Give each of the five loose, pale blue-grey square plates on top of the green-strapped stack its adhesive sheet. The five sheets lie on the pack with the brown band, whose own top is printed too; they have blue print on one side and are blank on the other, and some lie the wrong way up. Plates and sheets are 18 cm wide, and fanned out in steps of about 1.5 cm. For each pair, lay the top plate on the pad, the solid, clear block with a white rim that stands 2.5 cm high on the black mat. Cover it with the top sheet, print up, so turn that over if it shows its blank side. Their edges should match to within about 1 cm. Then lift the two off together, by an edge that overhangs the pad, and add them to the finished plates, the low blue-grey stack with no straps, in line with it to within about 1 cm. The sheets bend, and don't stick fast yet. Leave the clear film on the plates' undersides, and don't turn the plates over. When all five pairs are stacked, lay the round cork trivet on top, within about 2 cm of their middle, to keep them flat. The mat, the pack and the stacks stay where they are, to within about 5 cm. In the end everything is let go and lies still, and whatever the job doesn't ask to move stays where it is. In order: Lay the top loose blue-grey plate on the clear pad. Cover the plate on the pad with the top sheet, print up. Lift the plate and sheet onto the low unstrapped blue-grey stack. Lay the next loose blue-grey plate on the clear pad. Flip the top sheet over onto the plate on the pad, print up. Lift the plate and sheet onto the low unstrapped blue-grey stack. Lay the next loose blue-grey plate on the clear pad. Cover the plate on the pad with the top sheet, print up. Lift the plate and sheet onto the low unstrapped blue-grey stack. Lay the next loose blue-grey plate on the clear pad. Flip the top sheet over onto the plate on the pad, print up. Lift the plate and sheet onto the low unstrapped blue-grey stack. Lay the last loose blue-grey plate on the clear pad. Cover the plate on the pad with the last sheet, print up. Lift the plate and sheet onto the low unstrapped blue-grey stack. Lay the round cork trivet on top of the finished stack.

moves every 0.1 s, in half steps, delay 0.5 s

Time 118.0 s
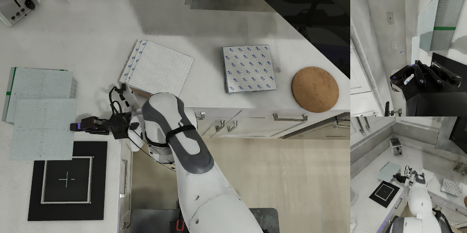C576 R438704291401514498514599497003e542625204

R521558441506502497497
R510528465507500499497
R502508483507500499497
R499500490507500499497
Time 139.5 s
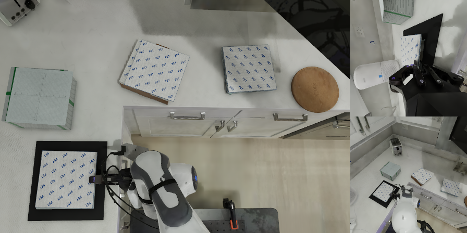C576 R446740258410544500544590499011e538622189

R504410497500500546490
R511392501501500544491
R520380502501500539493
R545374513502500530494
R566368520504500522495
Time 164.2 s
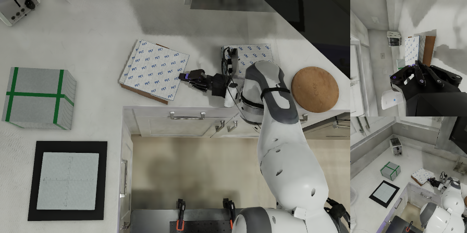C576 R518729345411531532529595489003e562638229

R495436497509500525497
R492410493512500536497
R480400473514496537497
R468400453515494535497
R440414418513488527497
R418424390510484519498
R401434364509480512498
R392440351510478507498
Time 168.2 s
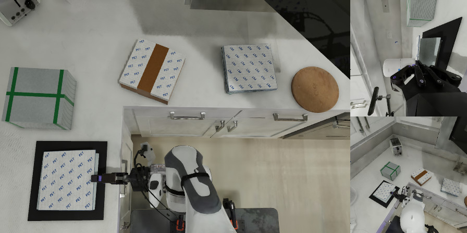C576 R450724259401510500510599499002e541622190

R492544489501502469498
R493540492499502456498
R495530493497502446498
R500516496497502439498
R506506494497500435498
R510500494498502440498
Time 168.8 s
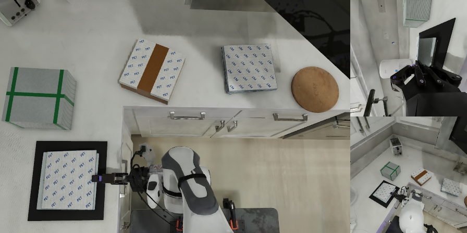C576 R450728259401517502517599500002e540622189

R512498495498502449498
R512500495497504467498
R514502496497502480498
R515506497497502489498
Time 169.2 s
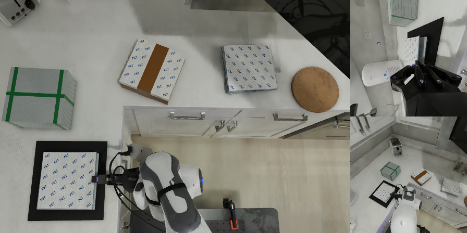C576 R448735258409542502542591499002e538622183

R516508500497502494498
R514508499497502494498
R514508499497502494498
R513506498496502495518
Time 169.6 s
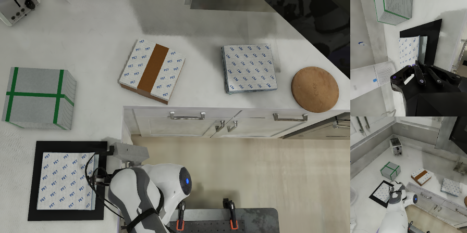C576 R447735258421561502561579500002e537622174

R510504499497500496518
R508502498498500499516
R506500501500500500507
R504498500
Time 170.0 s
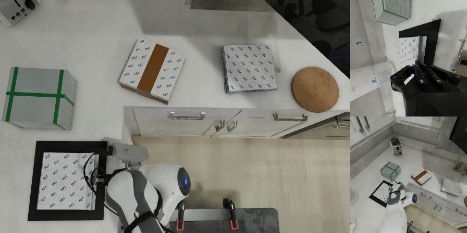C576 R448735258422563502563578499002e537622173

R504498502
hold
hold
hold
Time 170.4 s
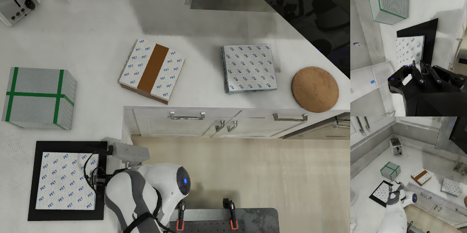C576 R449736258424565502565576498020e537622173

R497498496
R497498496
R506498497
R515498497
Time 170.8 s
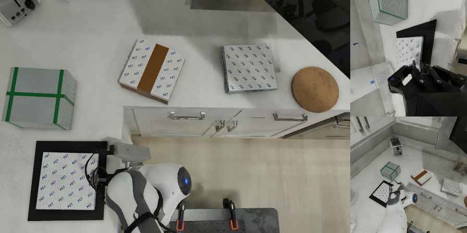C576 R449736258424565502565576498020e537622172

R527500496
R538500498500500504500
R538504498501498510510
R535506498502498517510
R521514500504498527507
R508518502503498536500
R498522504503498536500
R493524505502500535500
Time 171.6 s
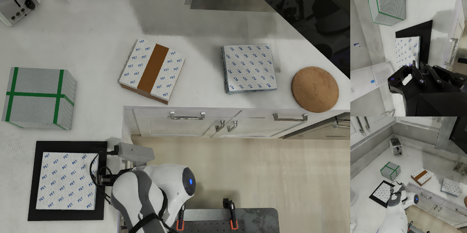C576 R453736258423564502564577497021e538622171

R491520509500500525500
R490514510500500516500
R490508510501500510500
R490502510503500506500
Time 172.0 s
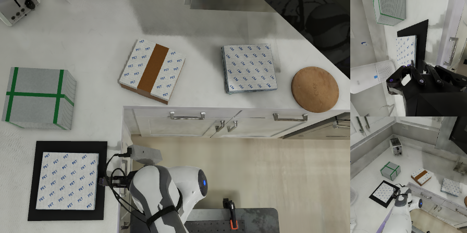C576 R457737256417555502555583498030e539622172

R489500512503502506500
R491500513
R492502511
R493504508
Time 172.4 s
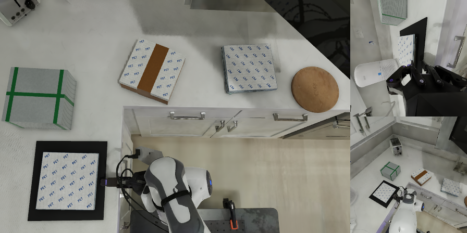C576 R457740256411546501546589498030e539622179

R495504504
R497502501
hold
hold
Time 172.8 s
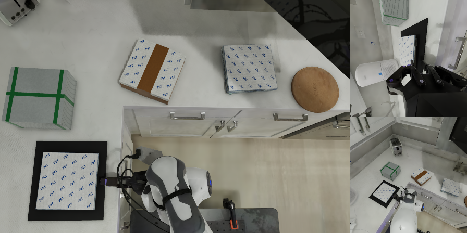C576 R456740257410545502545590499030e539622181

hold
hold
hold
hold
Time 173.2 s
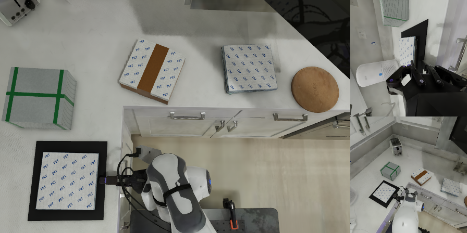C576 R456740258410543502543590499030e539622183

hold
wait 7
R502502496
hold
hold
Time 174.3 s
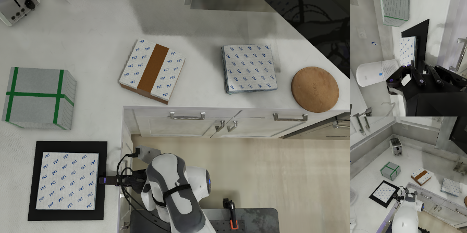C576 R455740258410543502543590499030e539622183

hold
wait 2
R487500502
R474502502
R460502503
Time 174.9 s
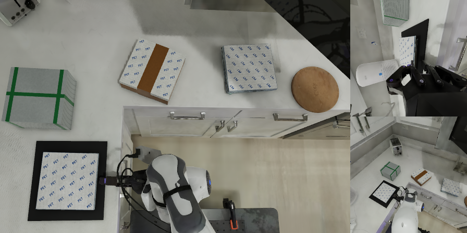C576 R456740257410543502543590499030e539622183

R448504504
R448508508
R450510509
R464512512
R475514514
R483514514
R488514514
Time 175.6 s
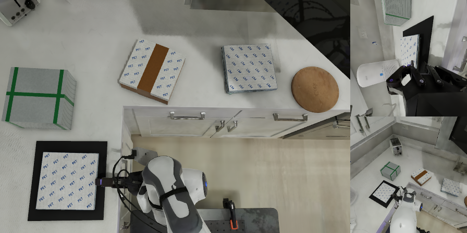C576 R452739256410542503542591499030e539622182

R489512512
R489512512
R490510510499498497470
R492508507499498497470
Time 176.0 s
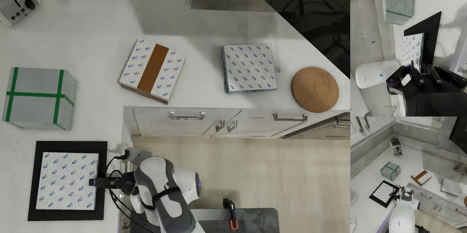C576 R448739256410543502543590499030e538622184

R497504505500498500474
R501502503500498500483
R504500500500498500489
R507502499501498498489
